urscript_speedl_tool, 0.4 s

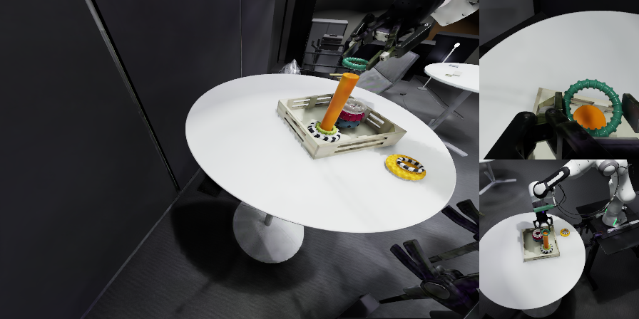R 281 117 443, -67 69 -27, -41 -3 91, 64. Camera 350, 1 72 69, 100 -1 0

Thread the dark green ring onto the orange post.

speedl(in_tool([-0.005, -0.001, 0.004, 0.02, 0.00, 0.00]), a=5)
rq_move(187)
